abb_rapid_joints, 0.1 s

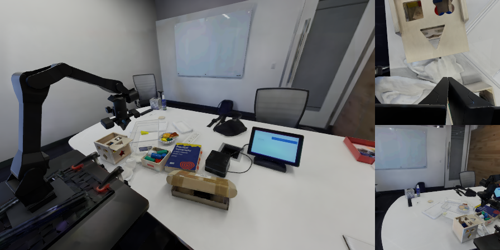R joints 3 113 86 -58 -17 -78, 383 71 250, 5 29 -96, 99 -14 1, 0. Camera 18 -570 589, 76 46 -46, 50 -86 -3
MoveAbsJ [3.4,113.4,86.0,-58.4,-16.6,-78.0], vmax, fine, tool0;
g_MoveTo 0.0;

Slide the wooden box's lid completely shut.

MoveAbsJ [3.3,121.1,90.4,-61.0,-18.6,-90.2], vmax, fine, tool0;
